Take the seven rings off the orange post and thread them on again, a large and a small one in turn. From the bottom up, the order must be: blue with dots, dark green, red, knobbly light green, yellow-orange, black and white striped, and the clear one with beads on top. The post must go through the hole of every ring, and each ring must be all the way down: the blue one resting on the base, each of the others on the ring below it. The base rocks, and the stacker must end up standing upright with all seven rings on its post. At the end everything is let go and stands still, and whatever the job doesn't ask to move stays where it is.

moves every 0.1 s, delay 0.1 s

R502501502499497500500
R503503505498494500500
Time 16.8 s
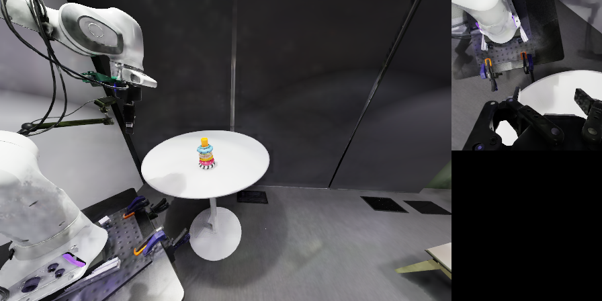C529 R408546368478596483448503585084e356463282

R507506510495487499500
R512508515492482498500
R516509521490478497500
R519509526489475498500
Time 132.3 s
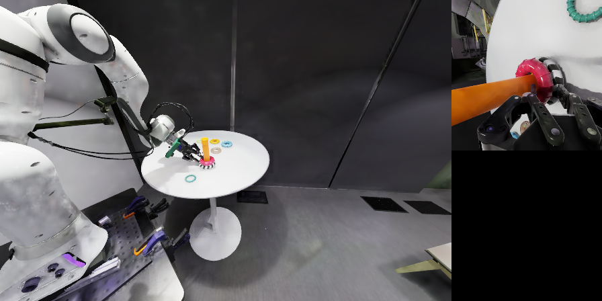C529 R461614423576565493435576506036e400478356

R504501502
R503501502
R503501501
R503501501
R503500500500500500464
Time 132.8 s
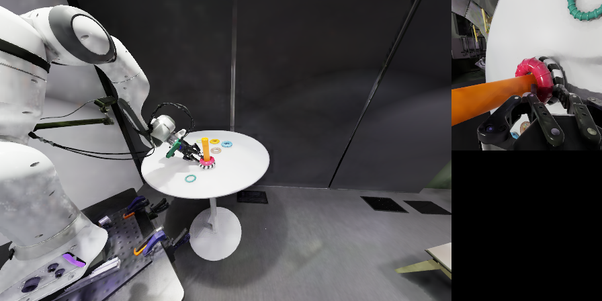C529 R462615423575565493435576507036e400478356

R502500500500500500464
R501500500500500500467
R500500500500500500474
R499500500500500500474
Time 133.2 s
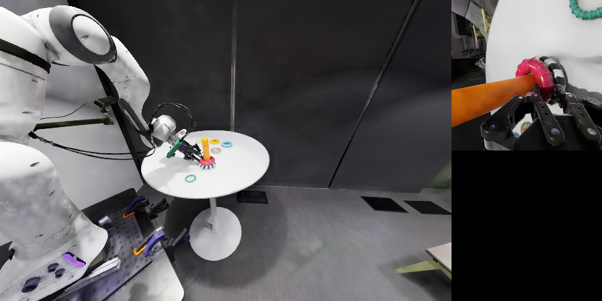C529 R463615423575565493435576507027e400478356

R499500500500500500474
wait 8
R499494499
R499487498
R498476498
R498466498
R498449496
R497436492
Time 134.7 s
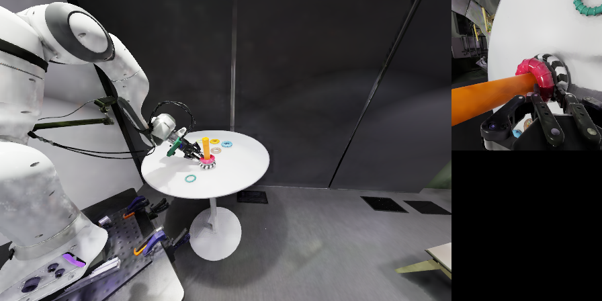C529 R463611425576565494435576508027e399477354

R496427487498501501490
R494423483497501501490
R494423480497502501490
R493425479497502501490
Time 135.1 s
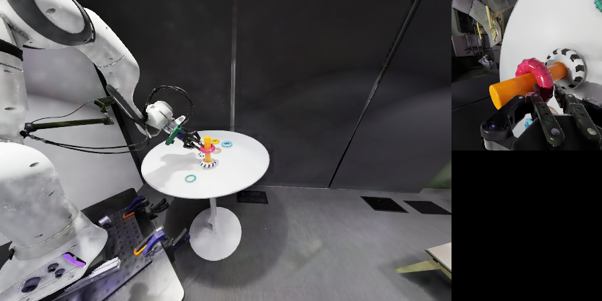C529 R464593427576565495435576508027e396469345

R493427479496501502490
R492429479496501502490
R489434491496500502490
R486440503497500502490
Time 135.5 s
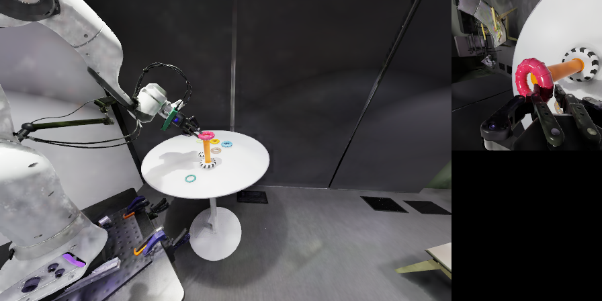C529 R464571427576565495436576508027e392463334

R483461517497499502490
R482480529497499501490
R482495536496499502490
R486503527496500502490
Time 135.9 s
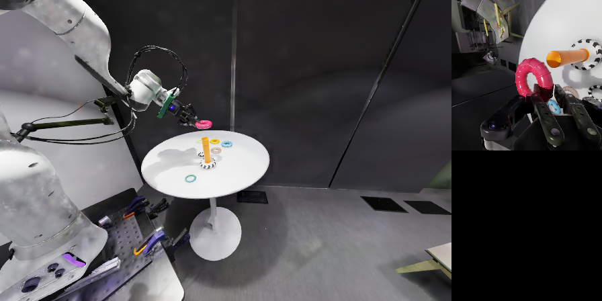C529 R460559433576565498436576507027e390461331

R487509530496501502490
R488512534496501502490
R486513539496500502490
R488510531496501502490
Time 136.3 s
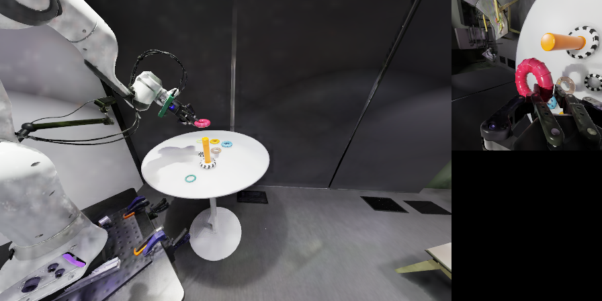C529 R456561443576565499436576505027e391464338

R488515530496501502490
R488520531496500502490
R487524534496500502490
R490519526496500501490
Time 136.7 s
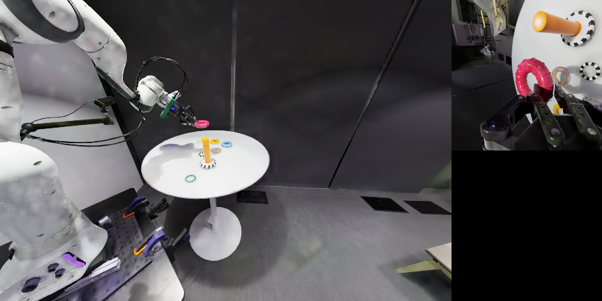C529 R453566453576565500435576504027e392469346

R491523524497500501490
R491527524497499500490
R491532526
R493525521
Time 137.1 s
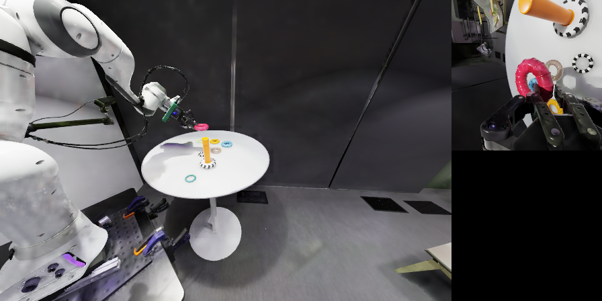C529 R451574461575566501434575501026e394475354

R494527522499499499490
R494529523
R494533526500498499490
R494526522
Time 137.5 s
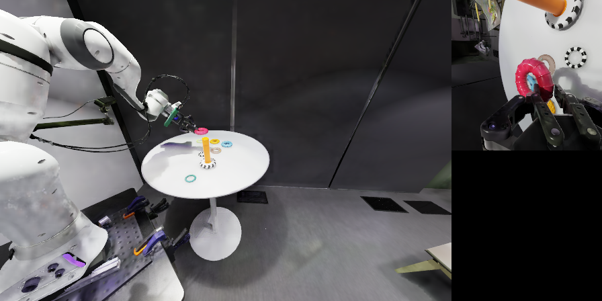C529 R449584466575566501434575499026e394481361

R494529523
R494530525500498499490
R494534528500497499490
R495527523
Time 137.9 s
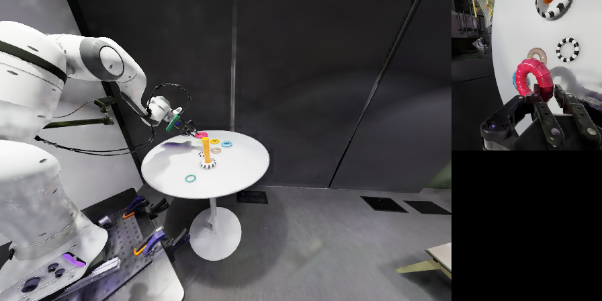C529 R447594471574567502433574498026e395488367

R495529523
R495531525501498498490
R495529526501497498490
R496530523501498498490
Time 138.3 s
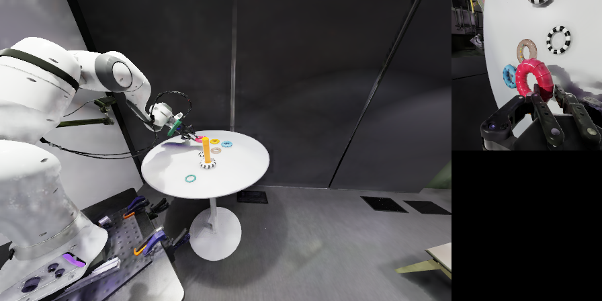C529 R445604477574567504433574496026e395497372

R497528519
R498523516
R499518513
R500514511
